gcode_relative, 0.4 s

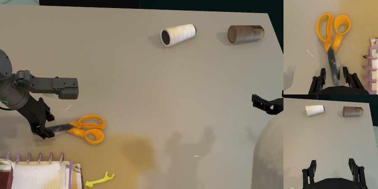R 468 -222 177, 82 14 -56, 16 -99 -1, 72. L 482 294 30, 3 -39 -92, -100 -7 0, 40. Camera -1 194 854, 57 -13 -81, -8 -99 11

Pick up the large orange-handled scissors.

T2 G91 G1 X0.0 Y-1.3 Z-6.7 A-0.2 B0.0 C0.1 S39.7
